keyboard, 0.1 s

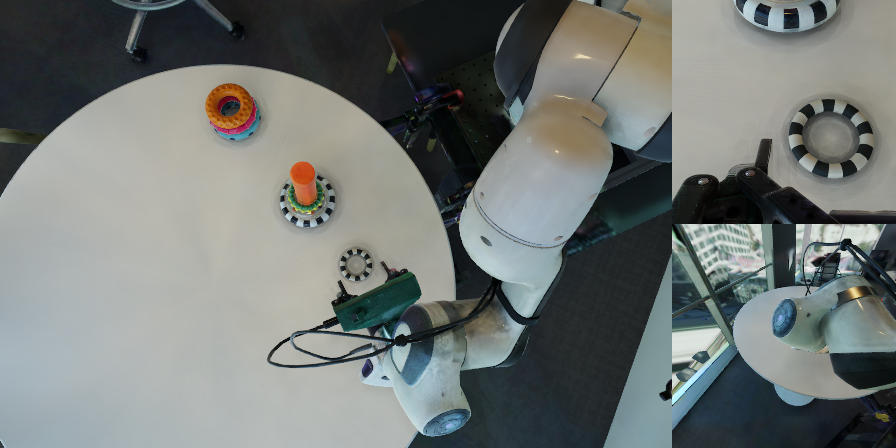R 48 1033 116, -30 68 67, 91 -1 41, 81. Camera 1066, 0 98 20, 100 0 0

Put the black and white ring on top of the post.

> a1 f3 w3 x1
